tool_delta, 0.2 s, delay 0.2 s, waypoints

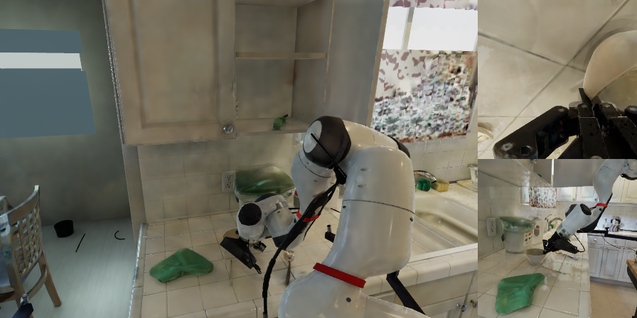R 48 676 953, 4 76 65, -78 -38 49, 5. Camera 730, 0 31 95, 100 0 0

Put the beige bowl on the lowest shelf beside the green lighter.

R437529396513487491496
